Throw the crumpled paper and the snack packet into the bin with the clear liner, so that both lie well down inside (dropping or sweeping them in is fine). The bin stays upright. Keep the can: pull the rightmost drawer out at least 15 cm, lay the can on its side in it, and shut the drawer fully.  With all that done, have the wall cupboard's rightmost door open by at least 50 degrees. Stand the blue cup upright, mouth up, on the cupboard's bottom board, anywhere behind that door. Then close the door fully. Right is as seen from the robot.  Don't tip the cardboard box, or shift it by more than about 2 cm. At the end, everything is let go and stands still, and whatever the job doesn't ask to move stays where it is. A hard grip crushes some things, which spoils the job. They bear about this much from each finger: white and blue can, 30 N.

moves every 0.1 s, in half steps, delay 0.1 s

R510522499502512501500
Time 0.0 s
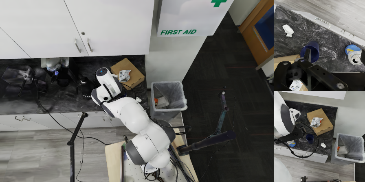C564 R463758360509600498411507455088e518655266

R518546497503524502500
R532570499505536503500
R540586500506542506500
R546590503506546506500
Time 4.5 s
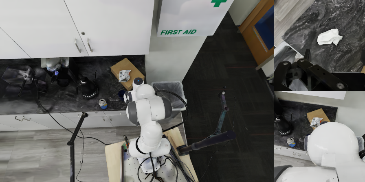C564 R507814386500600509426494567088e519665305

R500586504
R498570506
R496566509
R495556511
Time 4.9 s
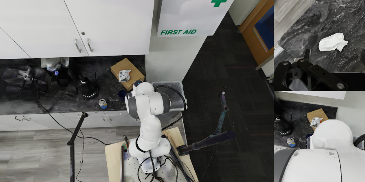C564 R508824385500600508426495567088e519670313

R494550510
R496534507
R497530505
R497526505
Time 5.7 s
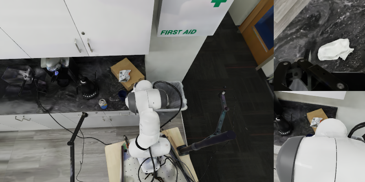C564 R508834387500600508426494567088e518676321

R496518502
R498520503
R496516502
R497510501
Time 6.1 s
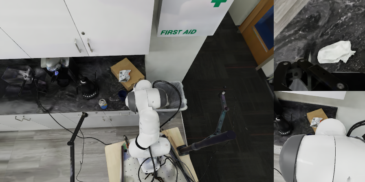C564 R508837387500600508426494567088e517678323

R497504501
hold
R497498501501500498460
R497498501501500498460
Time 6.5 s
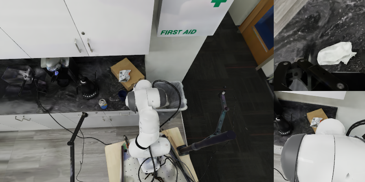C564 R508837387500600508426494567086e517678323

R498500499500500500460
R498500499498500499460
R501500498500500500460
R501500498498500499460
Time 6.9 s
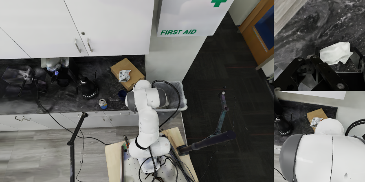C564 R507837387500600508426494567057e516678323

R501500498498500499460
R501500498500500500460
hold
hold
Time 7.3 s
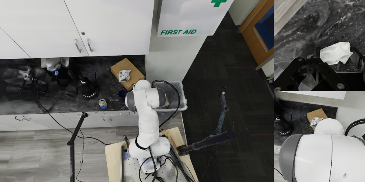C564 R507837387500600508426495567057e516677322

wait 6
R500476496
R500454493
R504412491
R509372487
R531366489
R551374490498498499490
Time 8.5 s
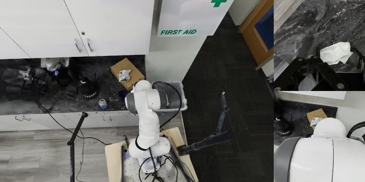C564 R508826389501600509426495567057e518673316

R571410493
R582444498
R588472504496496500490
R588488511497496498490
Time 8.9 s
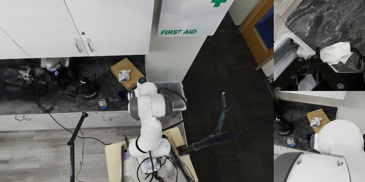C564 R521815391503599510426495567057e522666308

R586494517
R586494525
R588500530498494499490
R588508533498494499490
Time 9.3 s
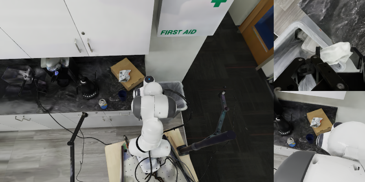C564 R534814393504599510426497567057e526667308

R587516535498494499490
R587522535
R586526536
R587530539498496499490
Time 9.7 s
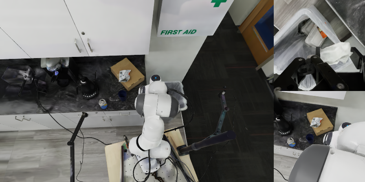C564 R550817397506599510425498566057e531670313

R587534539
R584538540
R584542540500494500490
R583544541
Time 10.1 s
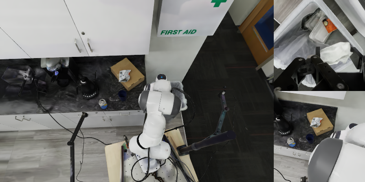C564 R561821400508599510424499566057e535674317

R558534535
R552532534
R546528532502496501490
R543526533
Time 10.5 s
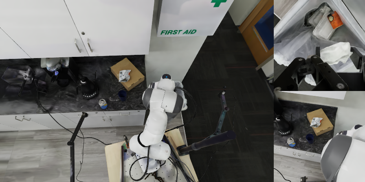C564 R571825402508599509424500565057e539678321

R532520528
R531518525
R526516522502496501490
R525514521
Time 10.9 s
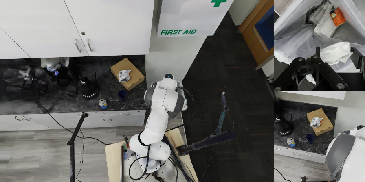C564 R576828405509599509424501565057e542682324

R523512520
R521512518
R520512517
R520512517
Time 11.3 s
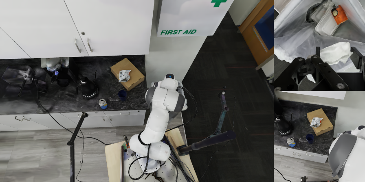C564 R579829406509599509424501564057e543683325

R518510516
R514508516
R507506514
R502504511
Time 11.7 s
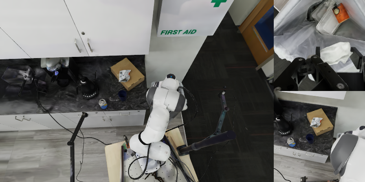C564 R582830407510599510423501564057e544685326

R498502511
R499502509
R497502508
R497502505
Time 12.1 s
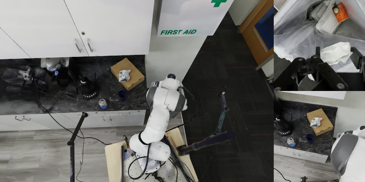C564 R582831408509599510423500564057e545685326

R496502502
hold
hold
hold
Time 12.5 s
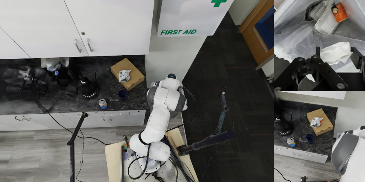C564 R582831408508599510423500563057e545686327

hold
hold
R500498500501500498524
R500498500501500498524
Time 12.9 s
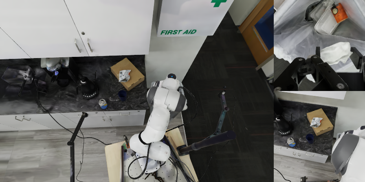C564 R582831408508599510423500563057e545686327

R500498500501500498524
R500498500501500498517
R500498500501500498508
hold
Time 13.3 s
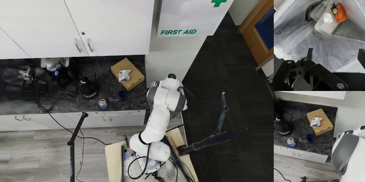C564 R582831408508599510423500563081e545686327

hold
hold
hold
hold
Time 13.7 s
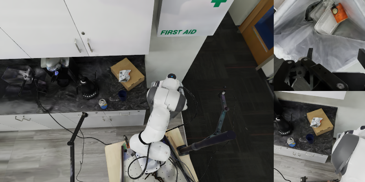C564 R581831408508599510423500563080e545686327

hold
hold
R481486504501496503482
R460474510503492507482
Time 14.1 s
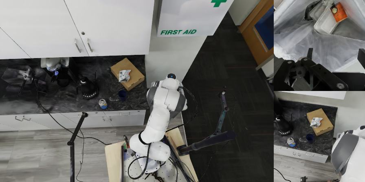C564 R581831409508599511422499563073e545685326

R436460518504488512485
R419450522505484518495
R414444519504484519500
R416442513503482521500
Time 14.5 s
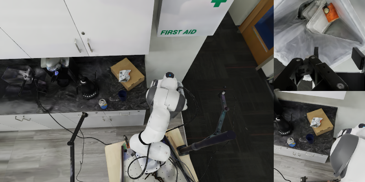C564 R571826414503599515419494558063e544683325

R417444511503482521500
R417446511503482521500
R415450510503482521500
R414452511502482523500
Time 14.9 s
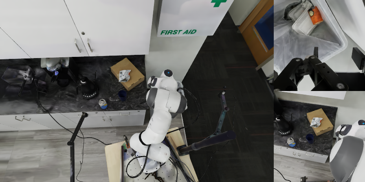C564 R559819418493598518415485551063e544680321

R413454510502482523500
R413454513503480521500
R414454516503480521500
R413454518503480521500
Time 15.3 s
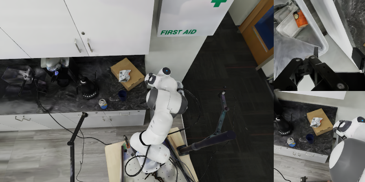C564 R546814421483597520413476543063e544678319

R412456519502480523500
R412456522504480524500
R413458525504480524500
R414460526505480525500
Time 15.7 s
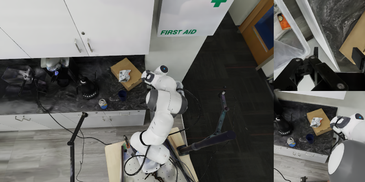C564 R532809424473594520412468534063e544677319

R413462528505480525500
R411466531505480525500
R410470533505480525500
R406474535507480526500
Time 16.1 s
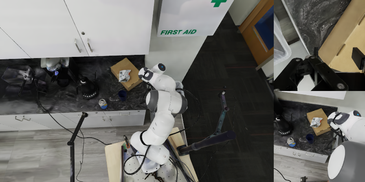C564 R519804426464591519412460524063e544677319

R406476535506480528500
R407476538506480528500
R437480531505486522500
R442482532505488522500
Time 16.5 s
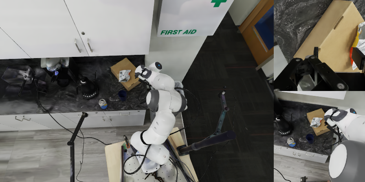C564 R505802429454587518414452515063e544679321

R447482528505488522500
R445482526505488522500
R459482523503490518500
R464482522504490517500
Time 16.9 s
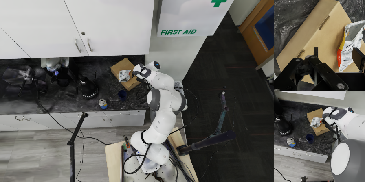C564 R498801431449584517416447510063e545682323

R469482523502492516500
R470482521502492516500
R471484519502494516500
R474484519502494516500
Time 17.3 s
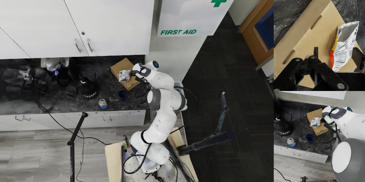C564 R494801432446582517417444507063e545683324

R475484517503494514500
R476484518503494514500
R476484518501494513500
R482484517501496513500
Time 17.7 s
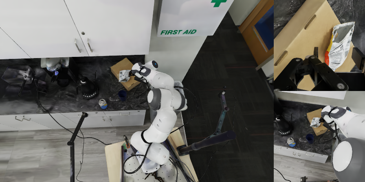C564 R490800433443581516419442505063e546685326

R489484517501496510500
R493486515501498510500
R494486513501498510500
R494486513501498510500
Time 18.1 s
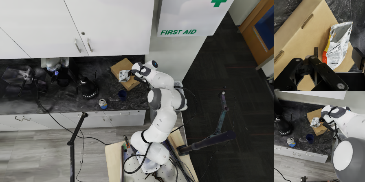C564 R490800433443581516419442504063e546685326

R494484513501498510500
R498486511500498507500
R500490507
R502496504
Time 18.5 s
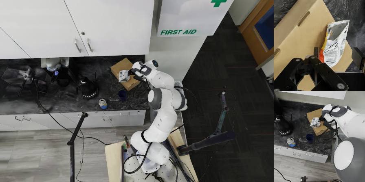C564 R489799435440579516421439503063e547686326

hold
hold
hold
hold
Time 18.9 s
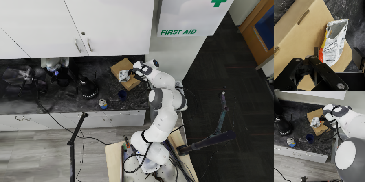C564 R489799435439578515421438503063e547687327

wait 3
R489518502
R477534506500498500500
R477534506
R472542513
R475544517
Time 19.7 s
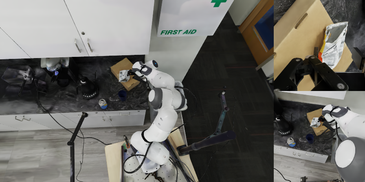C564 R485802434438577513423437503063e547689329

R477542521503502495500
R482542521504502493500
R487538520504502493500
R491534518504502493500
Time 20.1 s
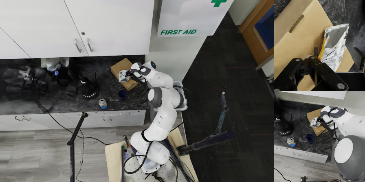C564 R482806435437576513423436503063e547692331

R496528517504502493500
R499528516503502492500
R499528516503500492500
R496528517503500492500
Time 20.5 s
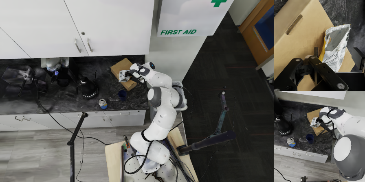C564 R480808436437576514423436503063e546694332

R495528516503500492500
R499524513503500492500
R503522514504502491500
R506518513504502491500
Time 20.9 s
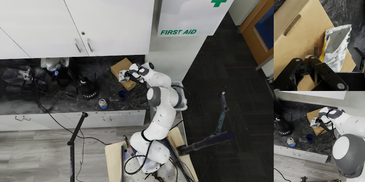C564 R479809436436576513424436503063e545695333

R507516512504502491500
R508516510504500491460
R508516510503500492460
R506514509503500492460
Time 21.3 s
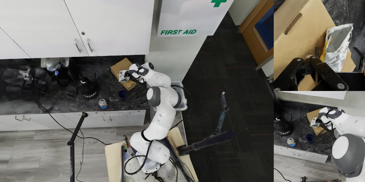C564 R479810437438577514422437502051e545695334

R503508507500502496460
R502504504499502497460
R504506500498502499463
R504504498498502499463
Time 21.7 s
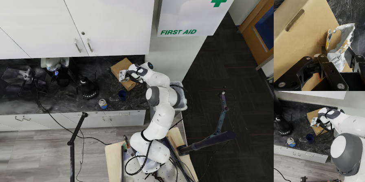C564 R479811438439578515421438502038e544696334

R504504498500502500463
R504504498
R504504498
R502504497
